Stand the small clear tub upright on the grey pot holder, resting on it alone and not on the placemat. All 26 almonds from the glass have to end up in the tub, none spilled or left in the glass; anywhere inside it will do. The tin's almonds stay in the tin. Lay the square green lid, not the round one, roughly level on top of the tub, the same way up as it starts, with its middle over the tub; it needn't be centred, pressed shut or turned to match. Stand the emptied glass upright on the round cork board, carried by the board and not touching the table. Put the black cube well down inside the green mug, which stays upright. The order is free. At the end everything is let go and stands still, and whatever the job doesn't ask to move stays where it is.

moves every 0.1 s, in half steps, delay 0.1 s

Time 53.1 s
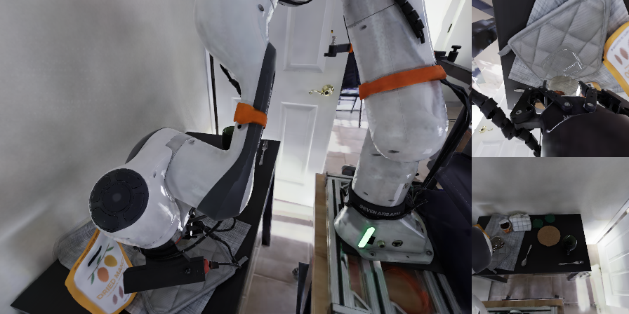C532 R461620343494586550401501488077e533482366

R503496502
R504498501
R504498501
R506500499
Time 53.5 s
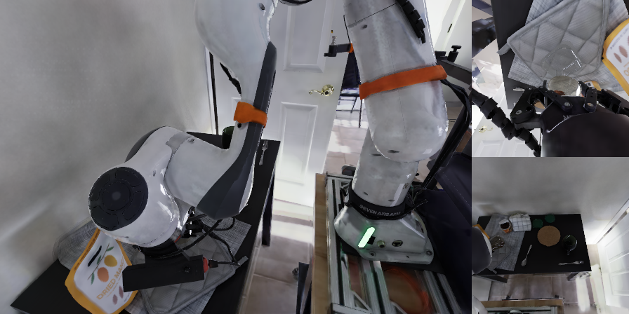C532 R460620343494586551401500488077e533482365

R506502499
R506502499
hold
hold
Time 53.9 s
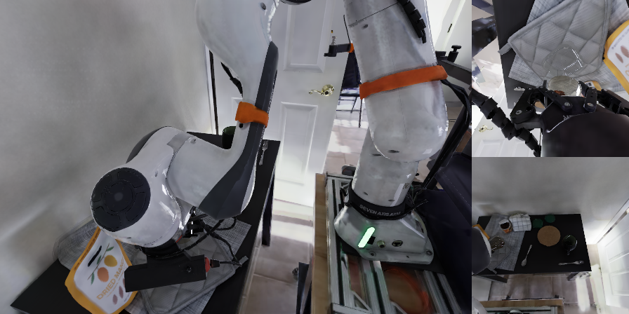C532 R461620343494586551401501487077e533482365

hold
hold
hold
hold
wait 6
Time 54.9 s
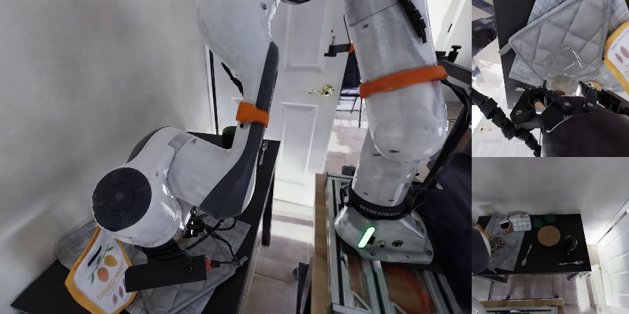C532 R461620343494586551401500487077e533482365

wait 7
R500502497512502501490
R499504494525502503490
R500504493535502506490
R495506486542500506490
R489508485540500507490
R485510487534500505490
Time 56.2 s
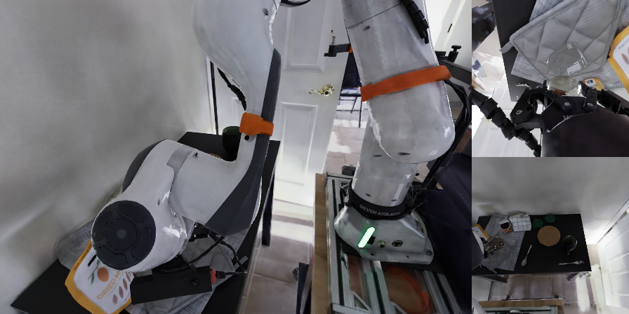C532 R463619343493578562401501487077e531483360

R483512493531502505490e451544459
R482512497528502506490e453542459
R481510499528502506490
R484508495530500507490
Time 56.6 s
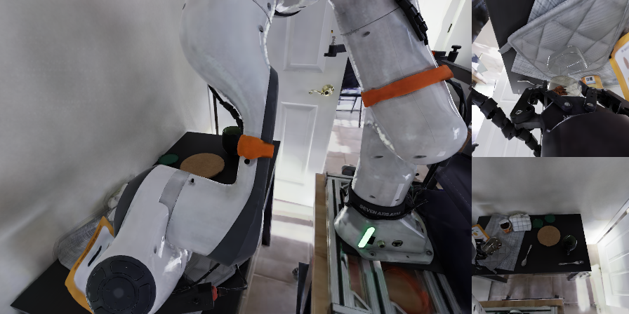C532 R463619342492569572401501488077e526487354

R485508494531500505490
R488510493531500505490
R488512493531500505490e460550449
R488512493531500505490e463550446
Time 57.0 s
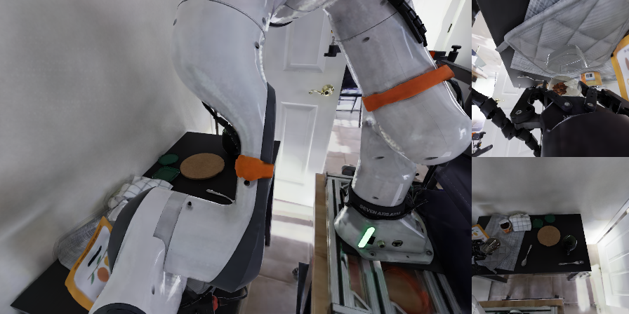C532 R463619341491560579401501488077e523490350

R486510495524500505490
R488508496516500505490
R490508497512500504490
R489506502510500503490
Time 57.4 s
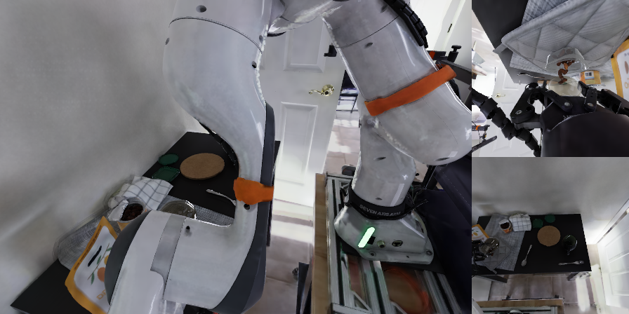C532 R462619340490554583401501487077e521493345

R490508503510500503490
R493510500509500501490
R495510496
R498508496
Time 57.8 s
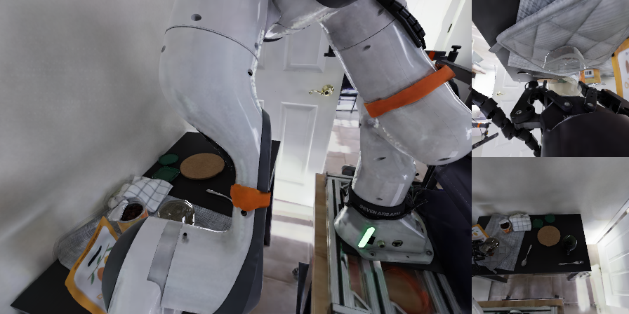C532 R461619341489551585401500488077e520495344

hold
hold
R499494502
R500494503
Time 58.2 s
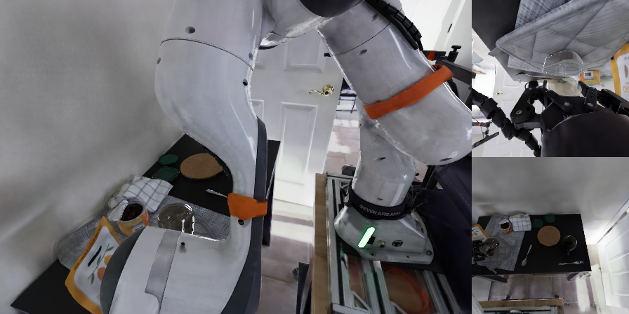C532 R461621341490550586401500488077e518497343

R502494501
R503494502
R503494502
R503494502
R503494502
R503494502
R503496502
R503498502
R503500502
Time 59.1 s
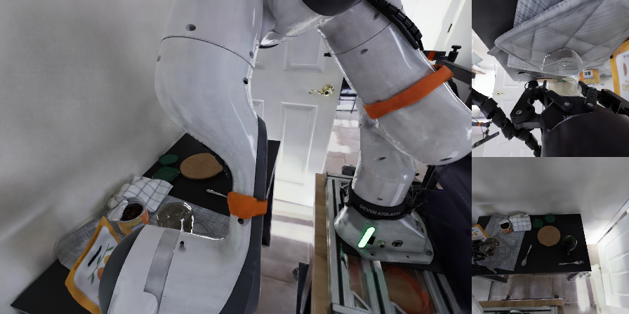C532 R461620341489550586401500488077e518497343

hold
hold
hold
hold
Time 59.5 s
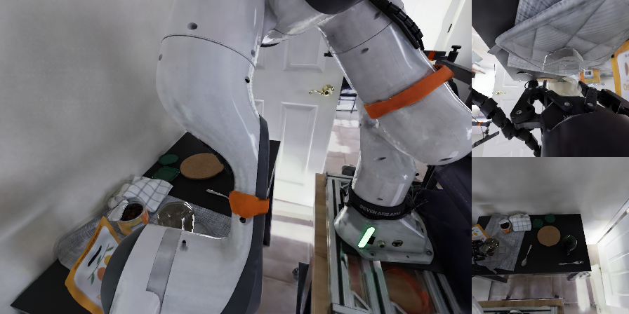C532 R461620341489549586401500488077e519495344

hold
R499478504493500500490
R499454512488500499490
R498448533474502498490
R500448552460502498490
R502456568450502498490e614394561
R506460581446502500490e625398556
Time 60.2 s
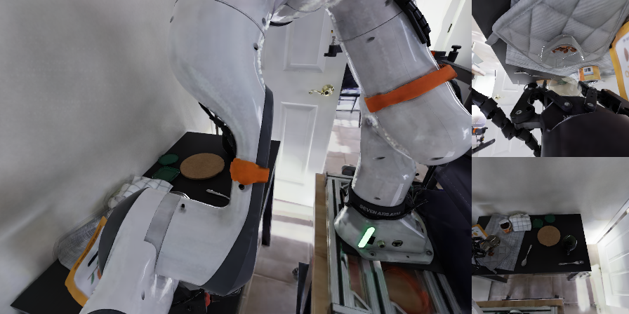C532 R459615345490560580401499489077e526488349

R508464580447502501490
R511466577447502501490
R509470573447502501490
R505472571446502503490
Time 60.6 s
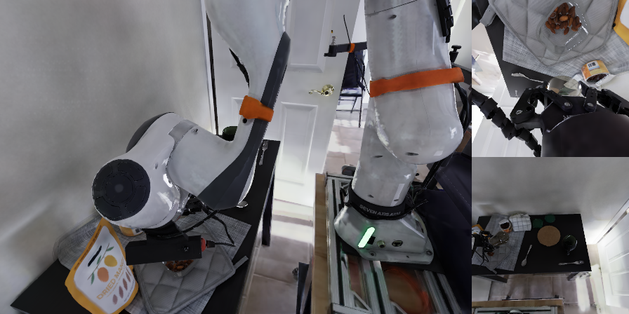C532 R459611357492580560400497491077e541476357

R501474570446502503490
R498474570448502504490
R497476569448502504490
R492478569448502504490
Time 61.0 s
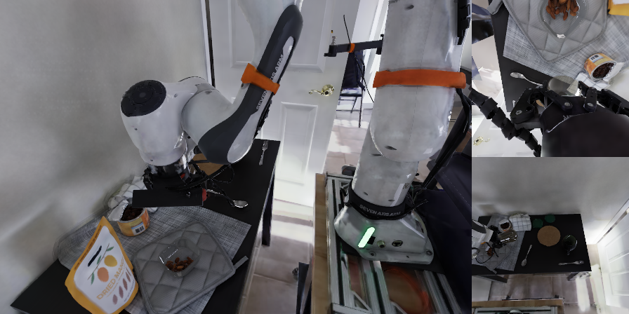C532 R459608369493593536400495495077e553471360

R491482567448500504490
R488484568448500504490
R487486569448500504490
R484486570448502504490
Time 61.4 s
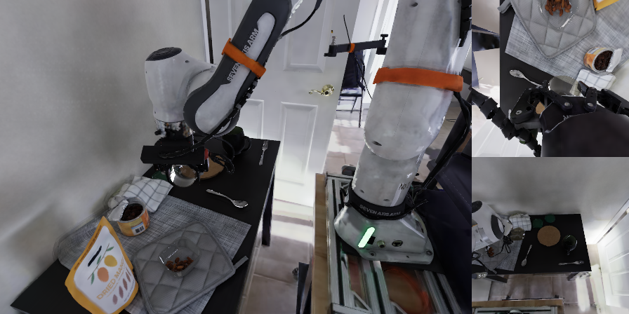C532 R459605380493599509400493498077e557469363

R478486571448502504490
R476488567446500500490
R471492563442500498490
R467496562440500498490
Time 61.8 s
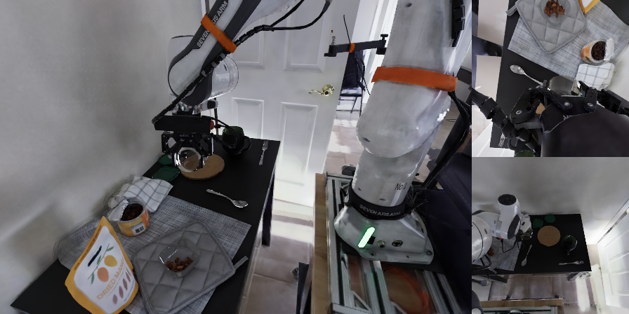C532 R460602393491599486400491502077e558470368

R463500565437502499490
R462502569436502500490
R461502571436502500490
R460502572434502502490
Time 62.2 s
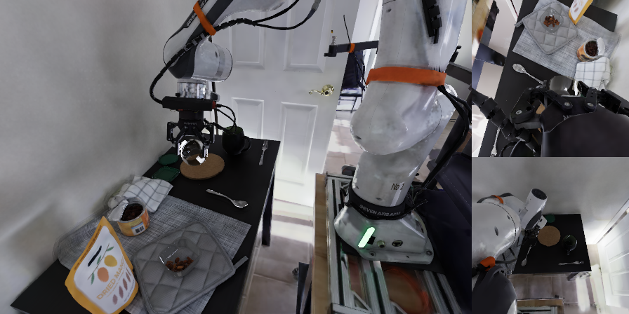C532 R460600403491592461400493505077e554474380

R459502574433502501490
R459502574433504501490e445616640
R459504577433504501490e446632639
R460508579434504502490
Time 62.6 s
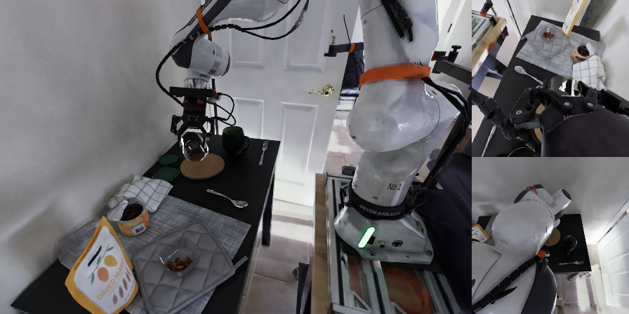C532 R459599414491577437400495508077e549484396

R463512582434502502490
R463516585434502502490
R468528585434504502490
R470538582437504499490
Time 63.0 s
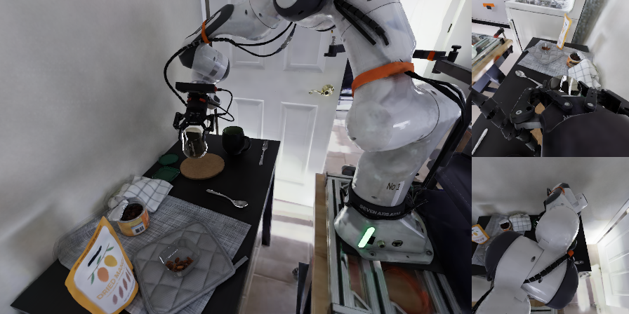C532 R457598425489557418401496510077e545502412

R474538563451504496490
R477548542464504496490
R479550522475504494490
R483542510480502493490
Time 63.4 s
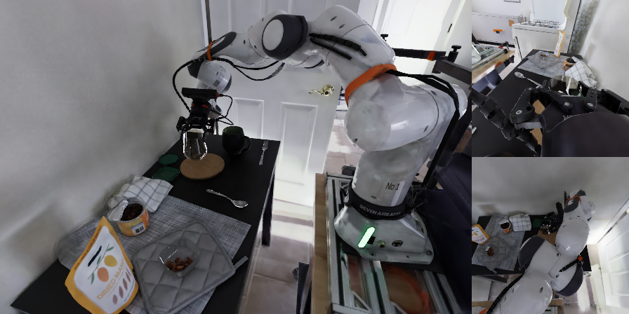C532 R455604433488539409401496512077e541524423

R485534504483502493490
R489530502486502492490
R490528500486502492490
R493526500489502492490
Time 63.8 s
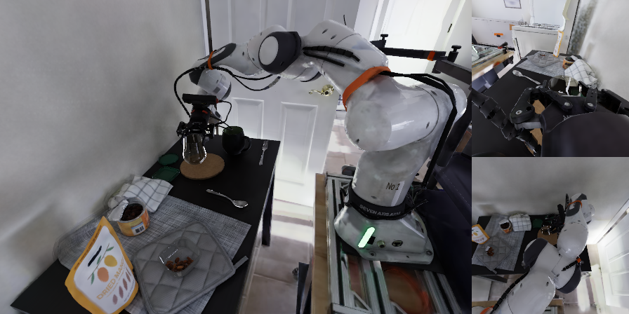C532 R454608435487535407401496512077e540533424

R496526499489502492490
R496528499489502492490
R498526499487502491490
R500520497489502492490
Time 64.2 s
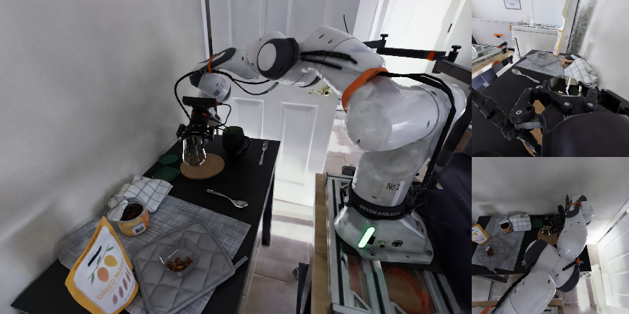C532 R453611435487534407401496512077e539537424

R498516496489502492490
R499512494490502493490
R499508494491502491490
R499508494491502491490
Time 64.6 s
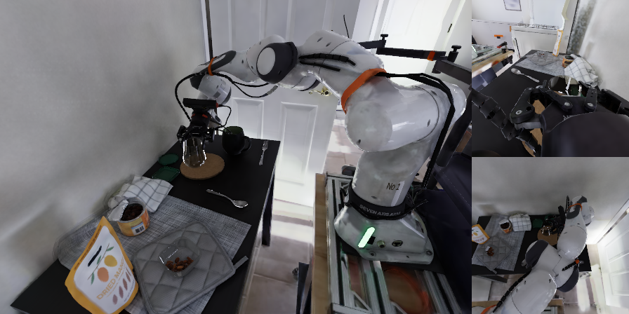C532 R453612435487533407401497512077e539539424

R498508496493502492490
R497508500494502495490
R498504503
R498500503
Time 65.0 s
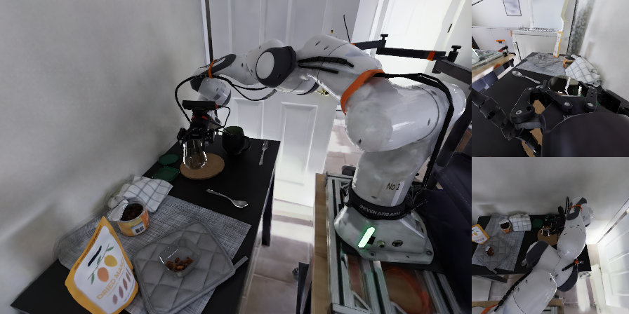C532 R454613434488530405401501513077e538542424

hold
hold
hold
hold
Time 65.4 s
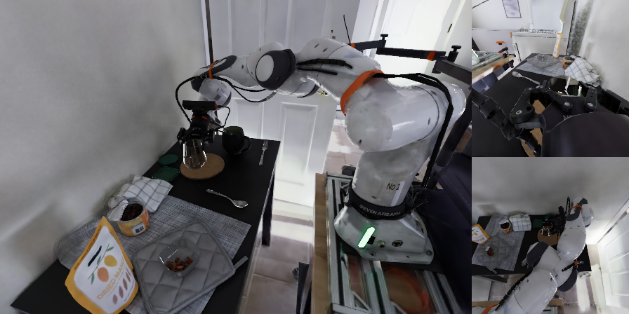C532 R453613435488529405401501513077e538544424

R500502500502500501514
R500502500502500501508
R500502500502500501508
hold
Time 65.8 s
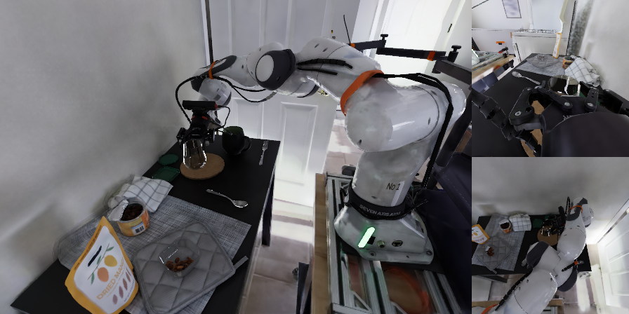C532 R453613435488529405401501513083e538544424

hold
hold
hold
hold
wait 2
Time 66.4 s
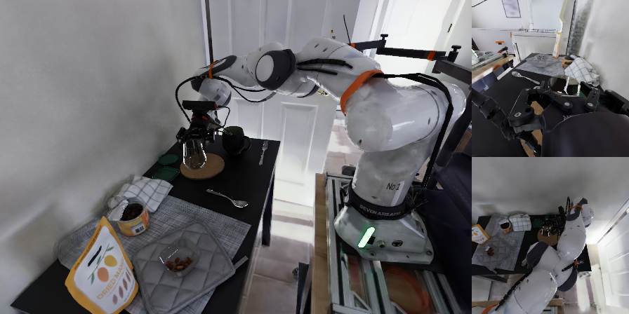C532 R453613435487530405401501514085e538544424

hold
R499468514507500498500
R500438530512500497500
R498434513525504493500
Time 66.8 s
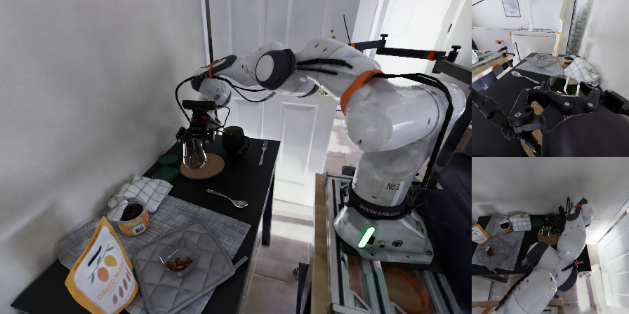C532 R453612435487530406401500514085e538542424

R502446504524504490500
R509460474533506485500
R524484446540506479500
R537504425546508477500
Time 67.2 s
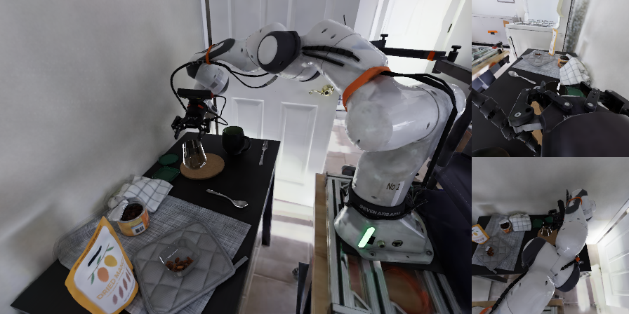C532 R449604437484542411402498517085e539529422

R551516413550506475500
R566526399550506475500
R572540391552504473500
R568550393550506475500
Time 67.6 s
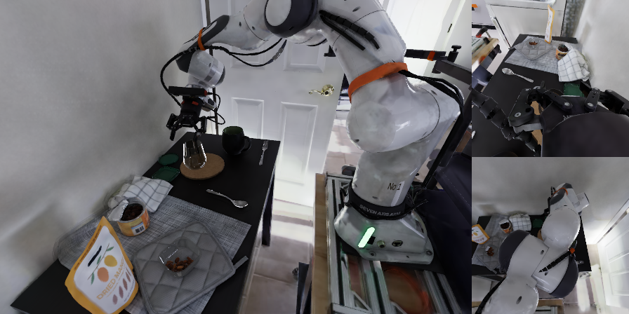C532 R447604429482563425403500523085e541505412

R542552415552508476500
R516546437554510477500
R488538472554510477460
R468532496552510479460
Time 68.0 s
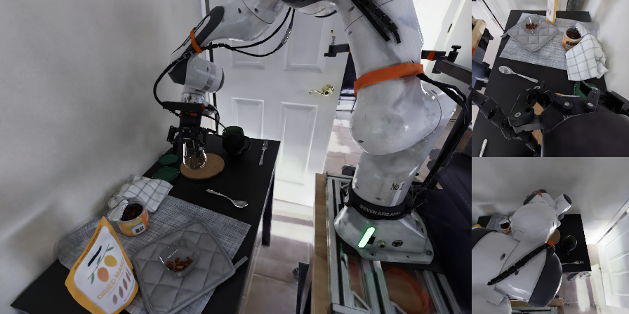C532 R451613418487581444404503526084e542491399

R454528519553512482460
R445528532552512483460
R460520525537510487467
R461520523531508488477
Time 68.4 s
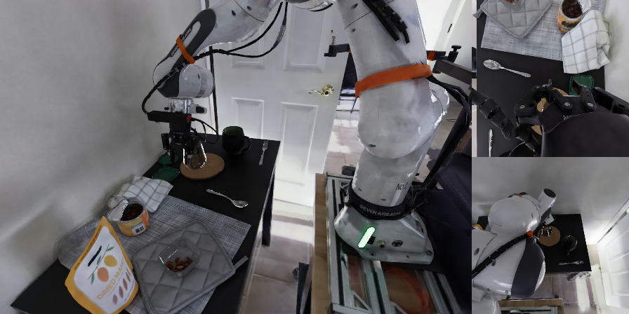C532 R444617420491594468405502532049e537489392

R461522526528508488486
R459524529530508490495
R460522521521506491500
R462528515519506491500
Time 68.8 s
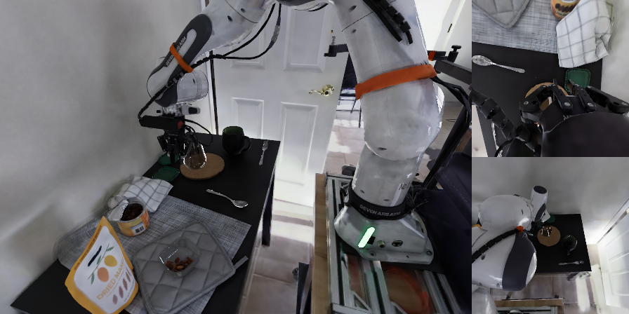C532 R441619423495598482406501535030e534489388

R465530514517506493500
R468532516517506493500
R468532514517504493500
R469530512516504492500
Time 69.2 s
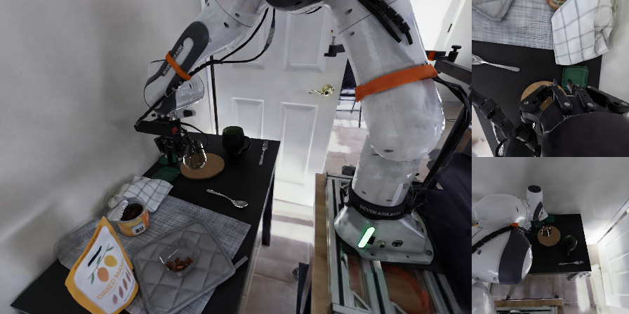C532 R439621424497599490407501537030e531491386

R467528511515504493500
R469528509515504493500
R473524507511504495500
R478520506508504496500
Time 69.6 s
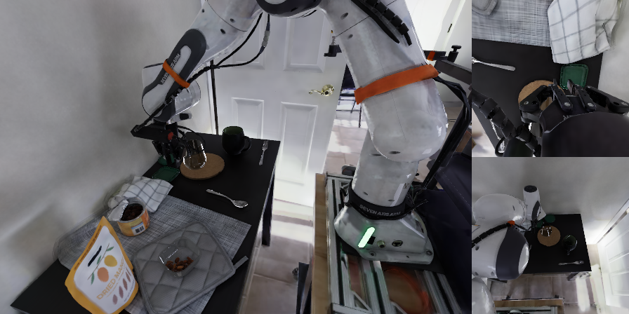C532 R437623425499600497407500538030e528492385

R481516506505502496500
R481514506
R482514504
R483514503
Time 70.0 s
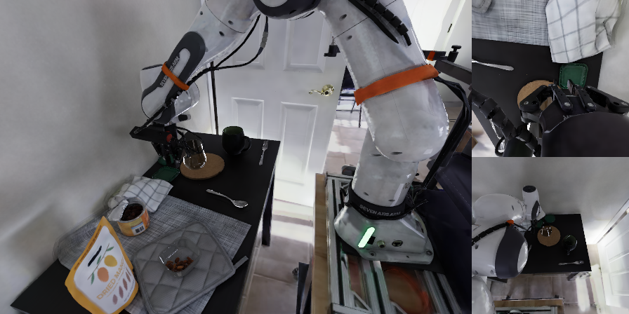C532 R436624426499600498408500538030e527493384

R486514499
R490512500
R496506499
hold
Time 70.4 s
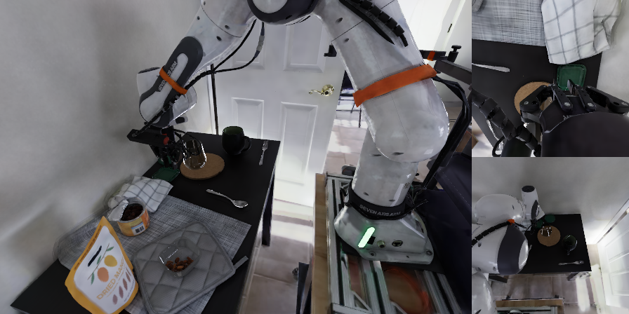C532 R434626426500600500408500539030e525495384

R504496501
R507494500
R506494499
R505496496
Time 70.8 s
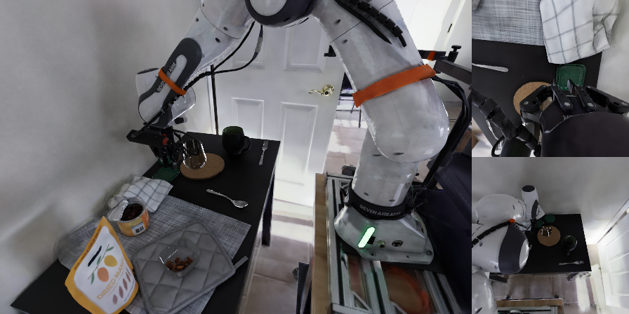C532 R434626427500600500408501539030e525496385

R505496496
R504496498
R504496498
R504496498
R504496498
R504496498
R504496498
R504496498
R504498498
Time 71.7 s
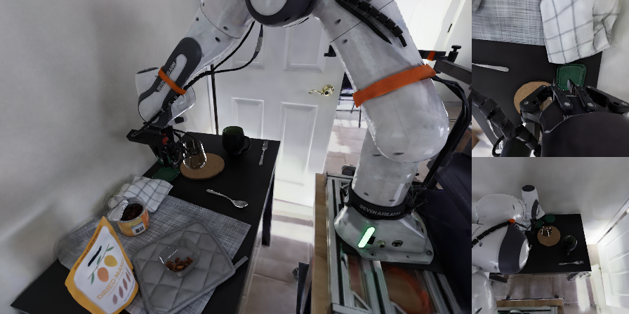C532 R434626427501600500408501539030e525496385

R504500498
R504500498
hold
hold
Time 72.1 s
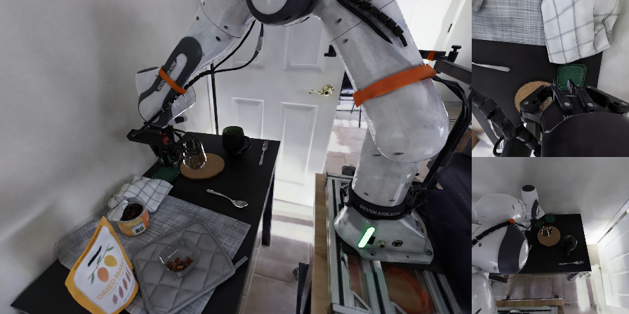C532 R434625426501600500408501539030e525495384

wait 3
R498520499
R498534499499502502500
R498546499
R494550501
